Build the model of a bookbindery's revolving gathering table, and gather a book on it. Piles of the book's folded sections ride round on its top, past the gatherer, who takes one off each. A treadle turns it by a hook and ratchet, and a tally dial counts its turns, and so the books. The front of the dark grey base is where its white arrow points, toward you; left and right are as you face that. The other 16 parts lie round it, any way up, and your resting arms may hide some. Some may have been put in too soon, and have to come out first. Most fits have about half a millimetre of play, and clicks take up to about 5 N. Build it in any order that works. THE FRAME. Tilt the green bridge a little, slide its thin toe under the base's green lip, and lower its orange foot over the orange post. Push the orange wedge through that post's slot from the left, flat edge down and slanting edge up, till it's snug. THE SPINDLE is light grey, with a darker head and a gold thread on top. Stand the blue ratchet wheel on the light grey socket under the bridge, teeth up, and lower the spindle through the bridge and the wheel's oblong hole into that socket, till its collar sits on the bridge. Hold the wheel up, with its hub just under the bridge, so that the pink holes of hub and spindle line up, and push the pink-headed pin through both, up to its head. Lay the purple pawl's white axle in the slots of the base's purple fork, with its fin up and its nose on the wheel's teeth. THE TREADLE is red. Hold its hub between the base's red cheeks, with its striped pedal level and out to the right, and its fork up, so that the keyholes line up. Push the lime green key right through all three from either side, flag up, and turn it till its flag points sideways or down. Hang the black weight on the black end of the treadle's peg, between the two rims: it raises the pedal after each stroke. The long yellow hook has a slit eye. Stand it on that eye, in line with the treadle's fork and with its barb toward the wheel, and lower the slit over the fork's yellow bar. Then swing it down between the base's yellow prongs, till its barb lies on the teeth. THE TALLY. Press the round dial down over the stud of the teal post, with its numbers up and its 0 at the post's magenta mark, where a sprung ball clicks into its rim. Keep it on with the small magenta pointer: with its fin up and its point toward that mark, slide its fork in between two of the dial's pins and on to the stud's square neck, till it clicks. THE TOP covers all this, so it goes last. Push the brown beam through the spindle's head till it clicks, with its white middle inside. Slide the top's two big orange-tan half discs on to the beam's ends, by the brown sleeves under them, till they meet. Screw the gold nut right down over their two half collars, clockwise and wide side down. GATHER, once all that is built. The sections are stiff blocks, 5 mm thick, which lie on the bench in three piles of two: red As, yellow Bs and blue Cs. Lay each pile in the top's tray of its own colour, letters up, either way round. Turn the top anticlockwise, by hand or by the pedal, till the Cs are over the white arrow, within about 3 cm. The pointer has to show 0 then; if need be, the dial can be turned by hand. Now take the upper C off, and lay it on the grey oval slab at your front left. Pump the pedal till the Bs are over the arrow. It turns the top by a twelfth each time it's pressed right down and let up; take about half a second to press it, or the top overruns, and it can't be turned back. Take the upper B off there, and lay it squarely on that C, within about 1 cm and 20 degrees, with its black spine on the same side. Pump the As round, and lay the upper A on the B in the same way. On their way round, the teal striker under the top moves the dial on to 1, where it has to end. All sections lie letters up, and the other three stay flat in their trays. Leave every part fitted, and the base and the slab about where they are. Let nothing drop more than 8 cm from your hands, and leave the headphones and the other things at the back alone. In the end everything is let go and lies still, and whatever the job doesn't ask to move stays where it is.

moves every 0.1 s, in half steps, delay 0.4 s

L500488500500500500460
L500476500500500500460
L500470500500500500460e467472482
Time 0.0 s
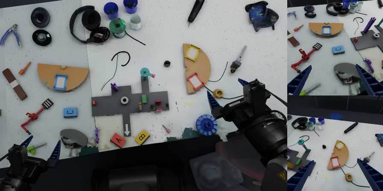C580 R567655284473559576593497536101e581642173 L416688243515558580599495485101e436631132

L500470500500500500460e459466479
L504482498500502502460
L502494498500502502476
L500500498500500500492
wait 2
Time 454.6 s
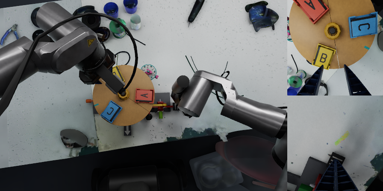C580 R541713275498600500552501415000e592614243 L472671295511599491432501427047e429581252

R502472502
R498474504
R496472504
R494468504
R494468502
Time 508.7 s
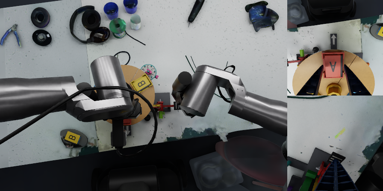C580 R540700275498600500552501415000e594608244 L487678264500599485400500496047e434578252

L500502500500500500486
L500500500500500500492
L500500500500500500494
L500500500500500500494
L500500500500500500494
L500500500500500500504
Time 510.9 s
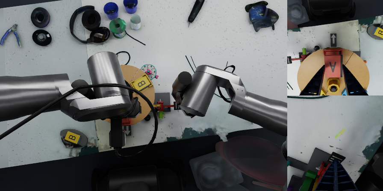C580 R540700275498600500552501415000e594608244 L487673264500599485400500496039e431575251

L455502481496480498500e435522489
L416506468496464498500e388540472
L394506462498456500500e367546452
L396506466502460502500e380540443
L428504477502472500500e421526454
L471502488500488500500e466510477
L494500496
hold
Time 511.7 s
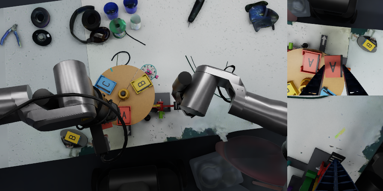C580 R540700275498600500552501415000e594608244 L469673258505599485405500470039e412581246

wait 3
L494510502502494498500e490506493
L476538502502474496500e472524478
L448570496500452496500e449542456
L423596482498436496500e435552435
L404608463498428498500e430550417
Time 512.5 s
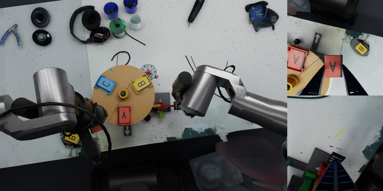C580 R540700275498600500552501415000e594608244 L463673256506599486408500461039e402585239

L394606444496430500500e432540409
L397592430496438502500e444528412
L413570431496452504500e459516425
L448542448496472504500e477508454
L480516476498488502500e491504481
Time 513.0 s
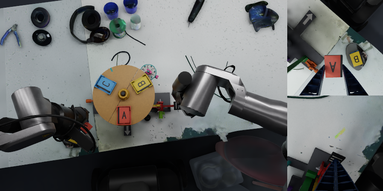C580 R540700275498600500552501415000e594608244 L446694253514599493439503421039e390594226

L498504494
hold
hold
hold
L502504502
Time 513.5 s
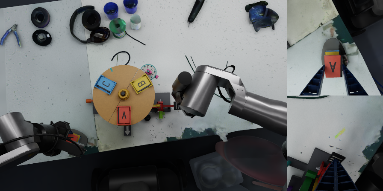C580 R540700275498600500552501415000e594608244 L431706242513599495465500406039e382598213

L502508502
L500510500
L500510498
L500510498500500502500
L500510498
L498510498
L498508498
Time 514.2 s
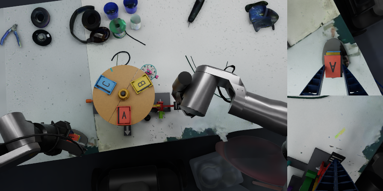C580 R540700275498600500552501415000e594608244 L431707242514599496465501406039e382599213

L498508498
L500510498
L498510498
L500510498
L498508498
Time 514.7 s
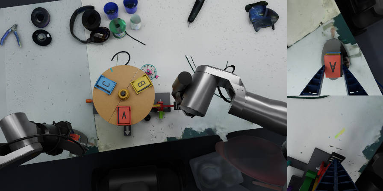C580 R540700275498600500552501415000e594608244 L431709242513599496465501406039e383600213

L500504498
hold
hold
hold
R502490500500500500530 L498502500500500502514
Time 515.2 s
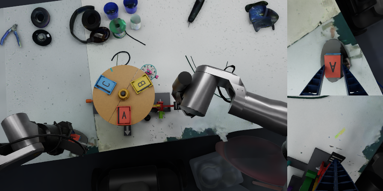C580 R540700275498600500552501415000e594607244 L431711242513599496466500406039e383601214

R504478500500500500530 L500502500500500502508
R504470502500500500521
R502480502
R508482503
R514480501
R512484503
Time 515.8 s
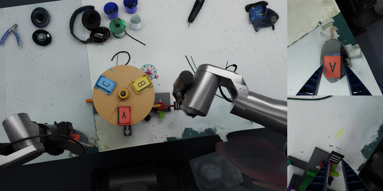C580 R541697274498600500552501415028e595606243 L431711242512599496465500406048e383602214

R510486501 L498488500
R510484499 L496476502
R512482501 L496472502
R512482501 L498472504
R514482501 L498470502
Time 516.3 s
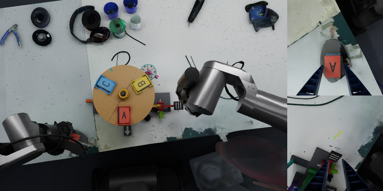C580 R543692275498600500552501415030e597603243 L431711242512599496465500406047e383601214

R512484501 L500472504
R506490502 L500480502
R502496502 L500486502
L500490502
L500490502
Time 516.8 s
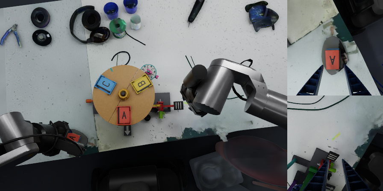C580 R546688275498600500552501415030e600600242 L430705242512599495466500406047e381597213

L500490500
L500490500
L500490500
L500490502
L502490502
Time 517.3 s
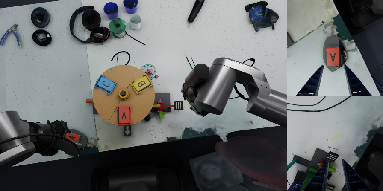C580 R546687275498600500552501415030e600599241 L430702243512599496466500406047e381595212

L502490500
L502492500
L500496500
hold
hold
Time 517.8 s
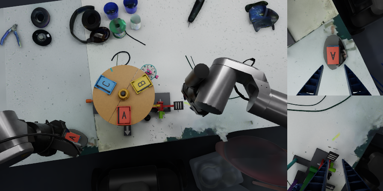C580 R546687275498600500552501415030e600599241 L429700243512599496465500406047e381593212

hold
hold
hold
hold
hold
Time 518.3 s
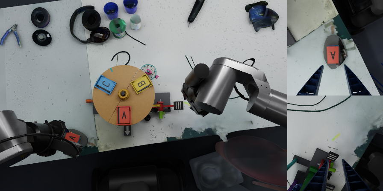C580 R546687275498600500552501415030e600599241 L429699243512599496466500406047e380593212

hold
hold
hold
hold
hold
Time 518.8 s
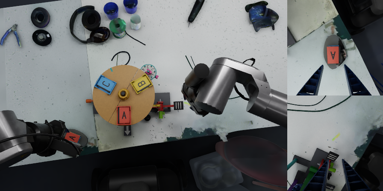C580 R546687275498600500552501415030e600599241 L429699243512599496465500406047e380593212

hold
hold
hold
hold
hold
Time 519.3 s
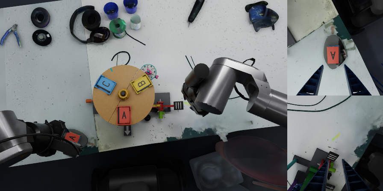C580 R546687275498600500552501415030e600599241 L429699243512599496465500406047e380593212

done
